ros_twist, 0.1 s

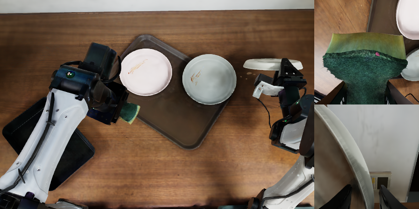R 438 -370 148, 100 -2 1, -1 -1 100, 29. L 283 120 204, 12 -27 -96, 88 -42 23, 38. Camera 17 33 921, 36 -2 -93, -2 -100 1

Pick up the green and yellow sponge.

right_twist: {linear: {x: -0.085, y: -0.007, z: -0.085}, angular: {x: -0.04, y: 0.37, z: 0.01}}
right_gripper: {position: 0.045}
left_twist: {linear: {x: 0.000, y: 0.000, z: 0.000}, angular: {x: 0.00, y: 0.00, z: 0.00}}
left_gripper: {position: 0.036}
